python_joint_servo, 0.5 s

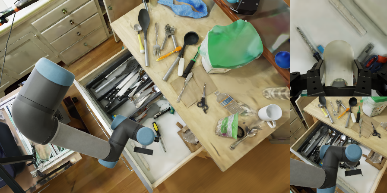R joints -238 -61 114 -143 -90 74, 402 -391 202, 0 0 -100, -74 68 0, 46. Camera 386 -410 1410, 11 18 -98, 85 -53 0
arm.servo_j([-4.155, -1.061, 1.984, -2.499, -1.573, 1.300])
arm.gripper.move(0.046)

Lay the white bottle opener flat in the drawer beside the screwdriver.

arm.servo_j([-4.237, -0.763, 1.892, -2.700, -1.570, 0.997])
arm.gripper.move(0.006)
